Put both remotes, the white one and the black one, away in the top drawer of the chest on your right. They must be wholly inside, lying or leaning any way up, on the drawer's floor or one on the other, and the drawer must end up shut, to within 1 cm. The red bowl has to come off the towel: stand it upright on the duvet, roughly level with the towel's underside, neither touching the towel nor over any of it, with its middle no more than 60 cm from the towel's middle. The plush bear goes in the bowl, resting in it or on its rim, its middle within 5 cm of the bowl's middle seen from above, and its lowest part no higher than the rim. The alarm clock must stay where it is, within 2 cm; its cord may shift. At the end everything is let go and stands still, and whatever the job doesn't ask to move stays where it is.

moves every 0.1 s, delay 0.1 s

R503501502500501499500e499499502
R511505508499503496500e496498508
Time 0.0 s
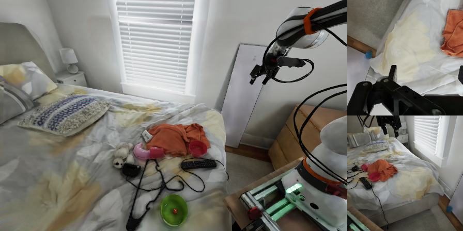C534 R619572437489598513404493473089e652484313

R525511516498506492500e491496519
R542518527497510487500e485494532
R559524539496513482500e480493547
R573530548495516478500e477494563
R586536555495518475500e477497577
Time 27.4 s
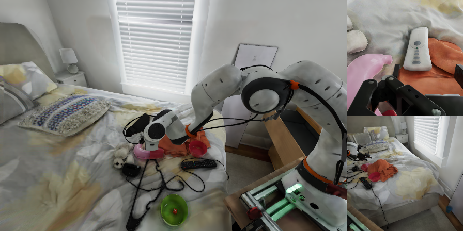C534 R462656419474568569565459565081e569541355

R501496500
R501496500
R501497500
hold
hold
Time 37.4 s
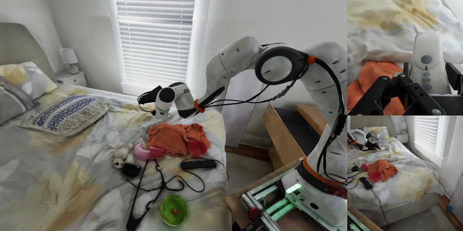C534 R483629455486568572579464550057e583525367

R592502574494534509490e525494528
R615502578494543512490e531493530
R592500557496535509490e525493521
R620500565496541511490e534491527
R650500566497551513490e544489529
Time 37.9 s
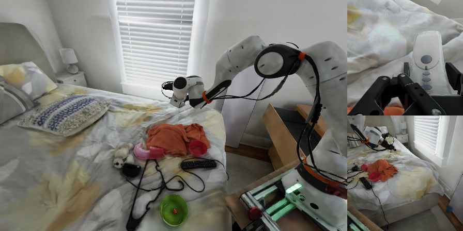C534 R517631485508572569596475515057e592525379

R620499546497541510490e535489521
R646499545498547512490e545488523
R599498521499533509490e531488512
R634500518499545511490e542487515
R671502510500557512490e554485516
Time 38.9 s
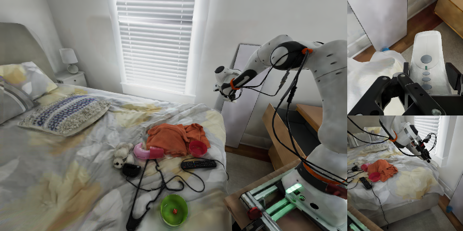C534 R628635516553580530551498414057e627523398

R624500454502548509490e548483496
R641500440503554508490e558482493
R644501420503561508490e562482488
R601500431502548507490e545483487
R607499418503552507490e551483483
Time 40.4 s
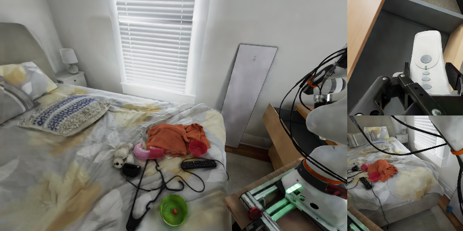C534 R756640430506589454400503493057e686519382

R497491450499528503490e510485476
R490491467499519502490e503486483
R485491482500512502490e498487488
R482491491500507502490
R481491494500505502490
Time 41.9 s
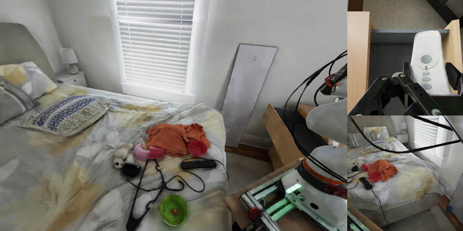C534 R756637414488588454403500524057e690514374

R502502502
R503502502
R503502502
R503502502
R503502502
R503502502
R502502502
R502502502
R502502502
R503502502
R502502502
R502501501
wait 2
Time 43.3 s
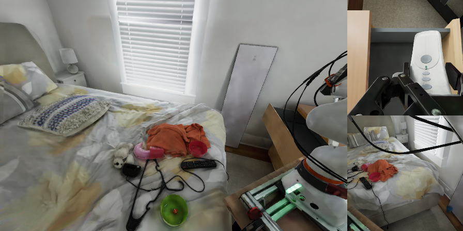C534 R757638414488588454403500525057e691515374

hold
R500515500
R500530500
R500541499
R500548498
R501550498
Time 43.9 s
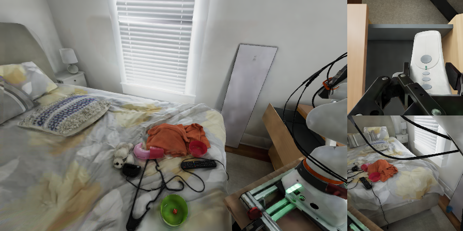C534 R756645414488588455403499524057e693518375

R502547499
R503547500
R504546500
R505545500
R505546499
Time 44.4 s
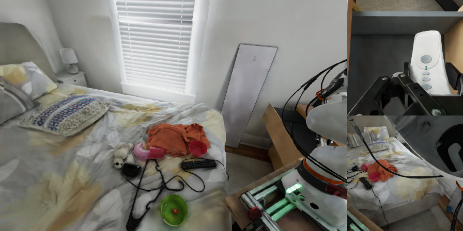C534 R755664414487588455403498525057e697529379

R506547499
R507546498
R507546498499498498490
R508547498498498498490
R508546498498498498490
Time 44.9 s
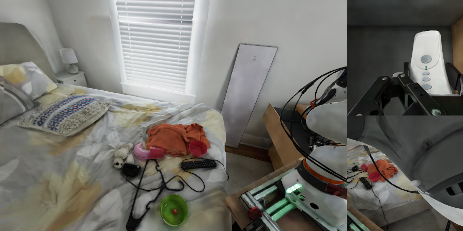C534 R755681415486589456403498525057e700541382

R508547498498498497490
R509548498498498497490
R509547498498498497490
R509544498498498497490
R510542499498498497490
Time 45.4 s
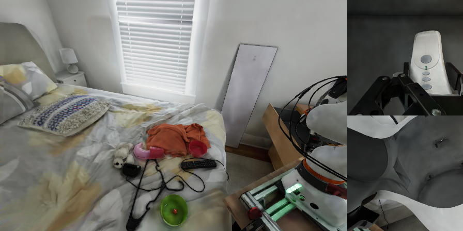C534 R754699414486589456403497526057e702555384

R510534499498498497490
R509529498498498497490
R507524496497498498490
R506519495497498498490
R506513495497498498516
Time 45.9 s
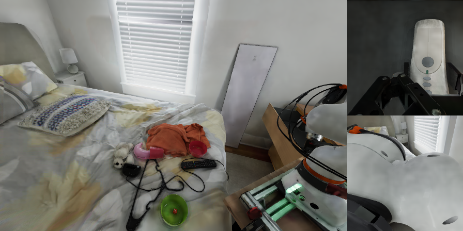C534 R755709415486589457403498526057e703565384

R505508495497498498516
R505504494497498498517
R505502494497498498511
R505500495497498498500
R504499495497498498500
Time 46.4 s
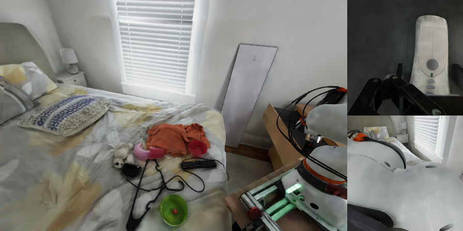C534 R756712415487589457403498526073e703569384

R503499496497498499500
R501499497498498499500
R500499498
hold
hold
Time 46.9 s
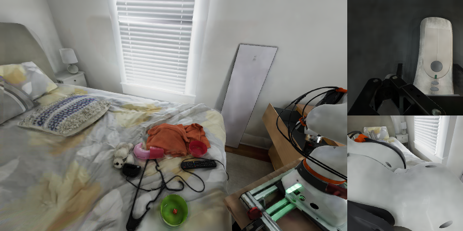C534 R757712414489589455403500524073e702569385

hold
R499495499
R499491499
R499478499
R499464499
R498444499500500501517
R496428497499500501517
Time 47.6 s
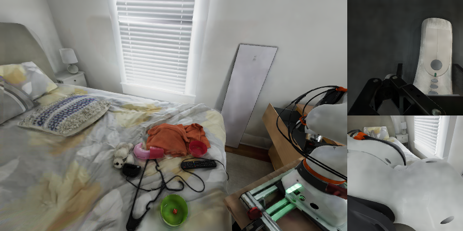C534 R758709415490589455403501524074e702566385

R493419495499500501515
R489415493500500502505
R486415491
R485417490
R484418490
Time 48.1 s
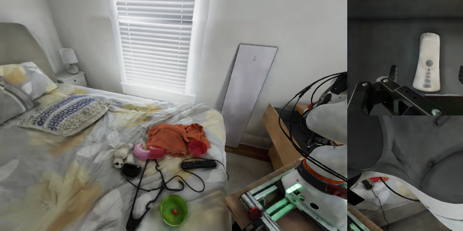C534 R761683416490588454403502525090e701546384

R483420491501499503500
R483421492501498503500
R483421493501498503500
R483443493502498504500
R483466494502497504500
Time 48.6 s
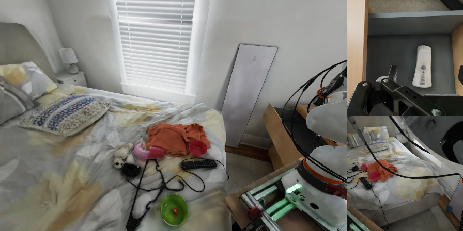C534 R761655416491588453404504526090e696528380

R484486494502497504500
R485497494502498504500
R487500495502498504500
R489498497502498504500
R491497499503498503500
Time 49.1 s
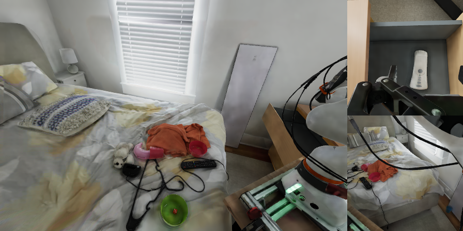C534 R759650414490587452403503525090e694522378

R494496501503499502500
R497497502503500501500
R499498501
hold
R501502501
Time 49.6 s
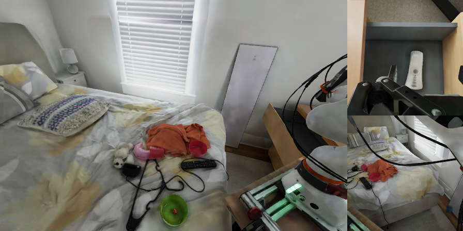C534 R757649414489588454403500524090e693520376

R501503501
R501503502
R501502502
R501502501
R501502501
R501502501
R501502501
R501502501
R501502501
R501502501
R502501501
R502501501
R502500501
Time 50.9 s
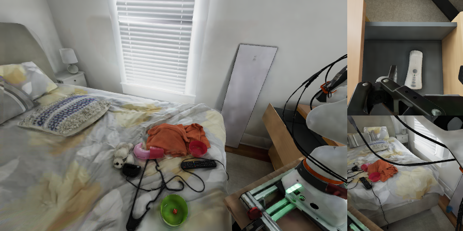C534 R756649414489588454403500524090e693520376

R502500501
R502500501
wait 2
R496500504500499500500e498500502
R484500515502498501500e493497505
R465500532504496502500e484493510
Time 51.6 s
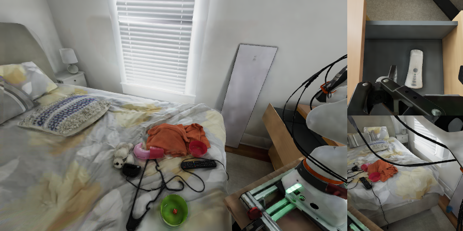C534 R756650415489588455403500524090e693520377

R440500551507493504500e474489515
R414500564509490505500e462483518
R389498570511487506500e451477518
R367493569512485507500e442470514
R400489541508489505500e455472505
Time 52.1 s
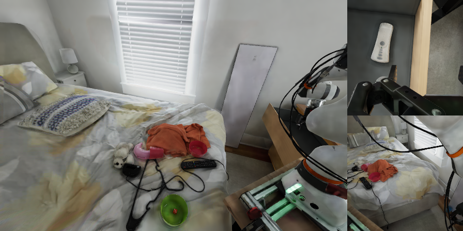C534 R731652439487592463401492515090e683519384

R390486533509489506500e451468500
R374485528511489507500e445465495
R345484525512487509500e435462491
R380485510508489506500e448468489
R370484498508488507500e445466483
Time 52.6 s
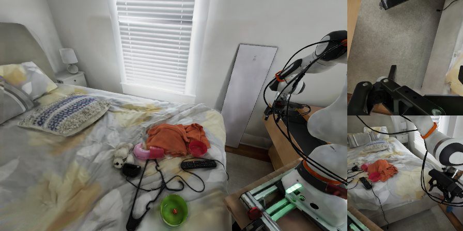C534 R682651460483595474402482499090e664513389

R364483485509489508500e444465476
R401486481507492506500e459471477
R388484470507490505500e454469471
R381483457508490506500e452468464
R368482442508490507500e449466456
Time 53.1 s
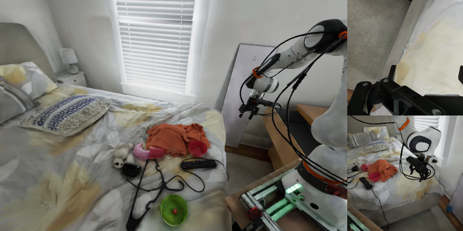C534 R633648461477595480405474485090e644505386

R405485448506492505500e463471461
R414485438506491503500e468472457
R425485431506492503500e473472454
R425485421506492504500e475472450
R430486414505492503500e478473447
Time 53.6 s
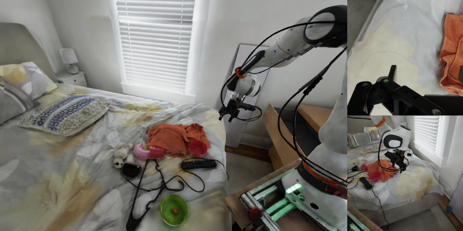C534 R590646445472595484409468473090e628499376

R444487415505492502500e484475448
R462488422505493501500e491477452
R478489434504494501500e498480458
R491490448504495500500e503483465
R501491464503496500500e506487474
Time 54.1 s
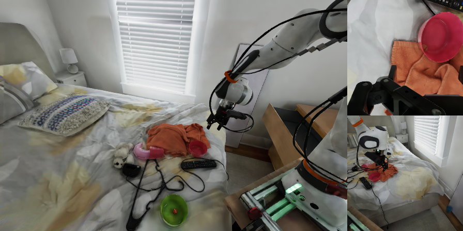C534 R565644418470594485412467465090e619493363

R508492478503497500500e508490481
R511493487
R511494491
R510495492
R509495492
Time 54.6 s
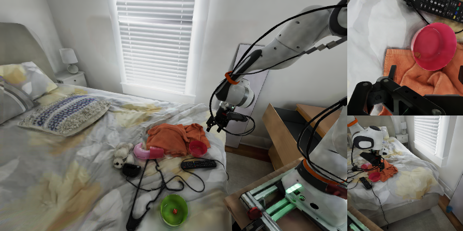C534 R564643413470595486413467463090e619491358

R508495492
R505496494
R502497496
hold
hold
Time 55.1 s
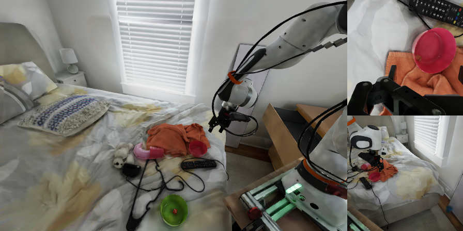C534 R566641411470595487413468462090e621490356

R499502502
R499502502
R499502502
R499502502
R499502502
R499502502
R499502502
R499502502
R499502502
R499502502
R499502502
R499502501
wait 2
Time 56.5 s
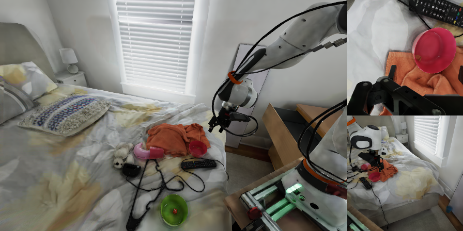C534 R566642411471595487413468462090e621490356

hold
hold
hold
R496514501500500500477
R493528501500500500477
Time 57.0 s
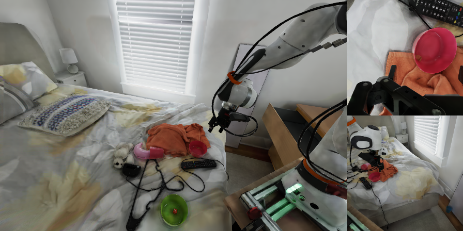C534 R566642411471595487413468462089e620491357

R492530501500500500479
R489540501499500499468
R487544502499500500477
R488537503500500500479
R487540503500500500488
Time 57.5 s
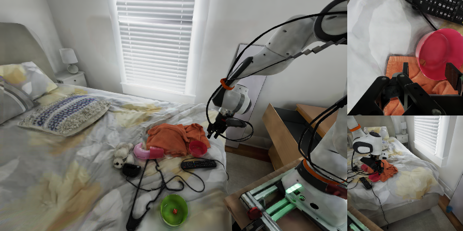C534 R564653411471595487413468462054e613496364

R486542503
R487535503
R488533502
R488530501
R488525500
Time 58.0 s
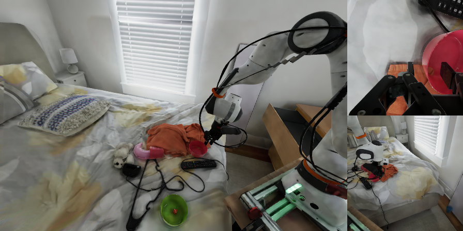C534 R561666411472595487413469462046e606505373

R489522500
R491517500
R492512501
R494506501500500502460
R495502502500500502460
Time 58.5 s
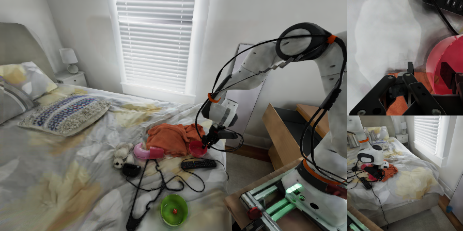C534 R559674410472595487413469462046e603511377

R496499502501500501460
R496498501501500501467
R496498500501500501476
R496498500500500501485
R498498500500500501494
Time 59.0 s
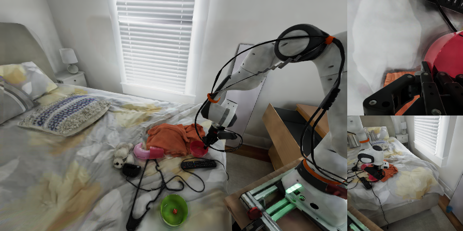C534 R558675410471595487413468462004e603512378

hold
hold
hold
hold
hold
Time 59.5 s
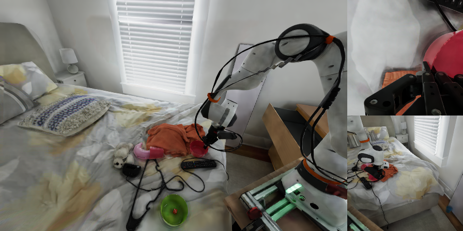C534 R558674411470595487413468462003e604512378

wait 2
R500496500
R500492500
R500481500
R500470500
R501451499
R503436495
R505445491
R506460487
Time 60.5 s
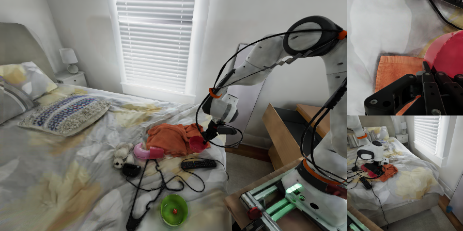C534 R556665414469595489414468461003e606507374

R508477485497501498498
R510490486496501498498
R509496488496501498498
R508496490497501498498
R505495493
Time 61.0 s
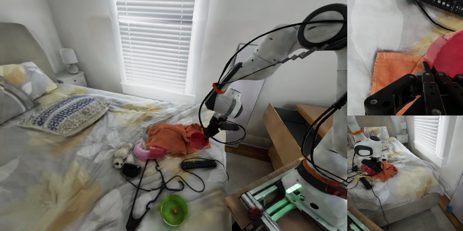C534 R557658412469594488414467461003e609501368

R502494495
R500495497
R500497499
hold
hold
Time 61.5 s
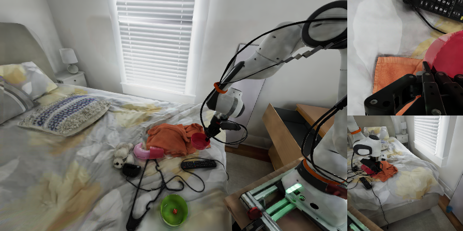C534 R557656410470595487413468462003e609499366

R500502501
R499502501
R499502501
R499502501
R499502501
R499502501
R499502501
R499502501
R499502501
R499502501
R499502501
R499502501
R499502501
R499501501
R507500514500501500498
R515499527500504500498
R523499538500506500498
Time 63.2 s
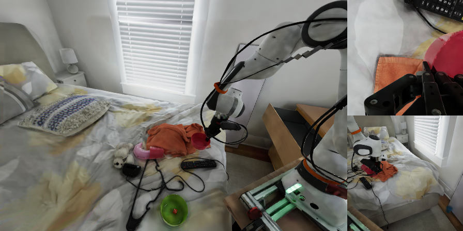C534 R558657411471595488413468462003e610499367

R519499531499505500498
R520499531499506501498
R520499532499506501498
R522498536499506500498
R517499528499505500498
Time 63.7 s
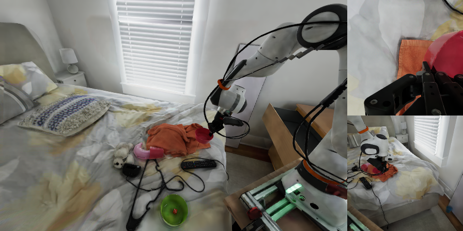C534 R567656424470595490411468468003e612500370

R518499530499505500498
R519499532499506500498
R522499537499507500498
R517499529499506501498
R518499530498506501498
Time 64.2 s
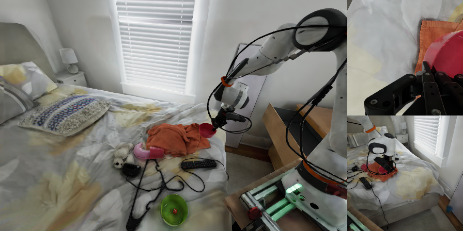C534 R575655436469595492409469474003e615502374

R519499532498506501498
R522499538499507500498
R516499530499506500498
R517499531499506500498
R518499533499506500498
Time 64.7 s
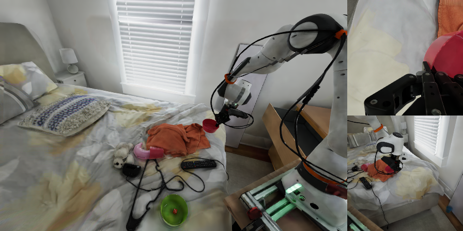C534 R583655448469595494407468481003e617504378

R521499538499507500498
R516499530499506501498
R518501531499506501498
R519503533498506501498
R522504539498507500498
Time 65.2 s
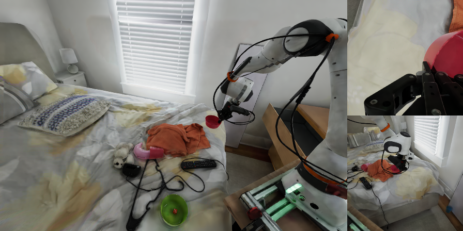C534 R591655459468595497406468487003e619507382

R516503531499506500498
R511517524499504500498
R506530517499503500498
R504538515499503500498
R501539512
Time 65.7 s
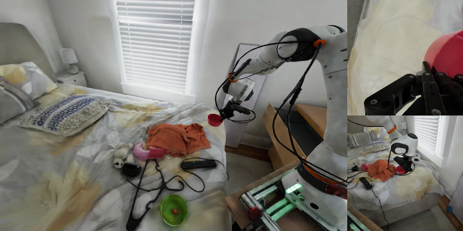C534 R597658467469595498405469492003e620512387

R498536511500502502498
R496527510502502502498
R495520510503501502498
R495513510503501502498
R495508509503501502498
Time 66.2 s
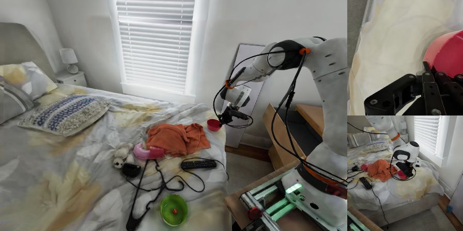C534 R598671468470595495405470494003e619521394

R495506507503501502538
R495506506502500502538
R496506505502500502536
R497504506503500502527
R497502506503500502518
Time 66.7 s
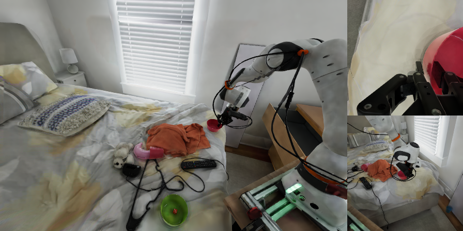C534 R598673469470595495405469494027e618522395

R497500506503501502509
R498499505
R499499503
hold
hold
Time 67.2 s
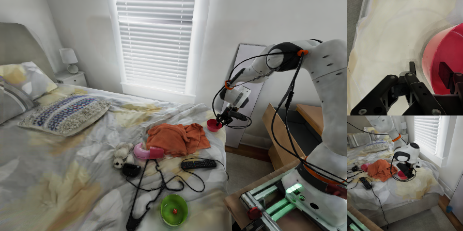C534 R597673470468595498406468494041e619523395

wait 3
R501496499
R501492499
R503479500
R506466500
R510445499499500500517
R513429495498499500517
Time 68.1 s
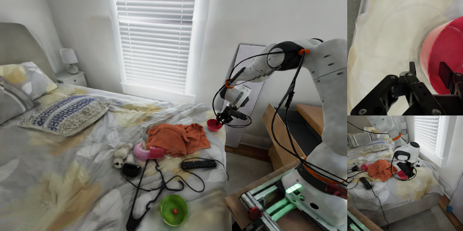C534 R597670473467595500406467494042e620521394

R515418488497500499516
R515413483496501499506
R515413479496501499500
R514415477496501499500
R512440477495501498500
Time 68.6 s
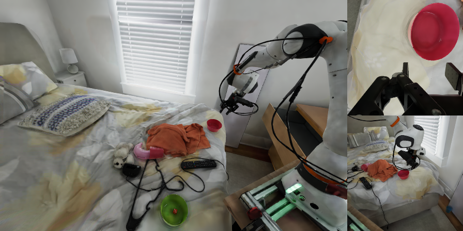C534 R602643477466594501406467492058e624507385

R508464476495501498500
R505485477495501498500
R504497479495501497500
R504500482495502497500
R505499484496502497500
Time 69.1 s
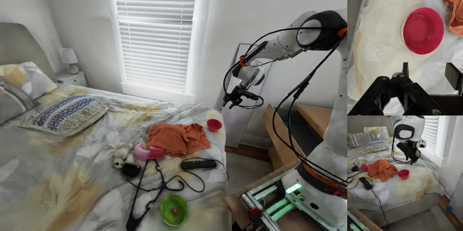C534 R603632474466594501406466492058e627500378

R504496488497501498500
R502494491
R501494495
R500496498
hold
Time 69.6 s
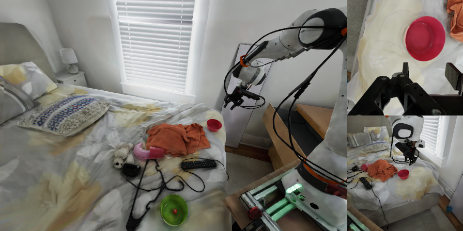C534 R604631471468595498405468494058e626499376

hold
R500502501
R500502501
R500502502
R500502502
R500502502
R500502502
R500502502
R500502502
R500502502
R500502502
R500502502
R500501502
R500501502
R500500502
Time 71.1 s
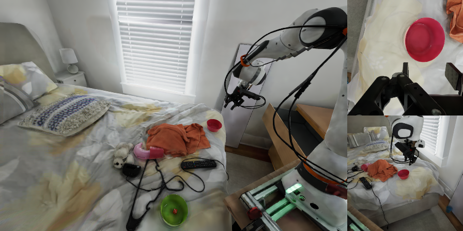C534 R604631470468595498405468494058e626499376

R499500502
R499500503
R497500503e499501502
R491501503500500499500e496502502
R481503502499500498500e492504502
R468506501499501496500e486506502
R454508500499502494500e480508503
R442510500500502493500e475510502
